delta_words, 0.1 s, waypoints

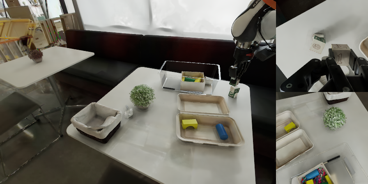R 449 403 643, 0 100 0, -83 0 -55, 30. Camera 523, -4 56 83, 100 8 0

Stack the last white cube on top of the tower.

R right 25 down 5 away 20 tipaway 0 close 30
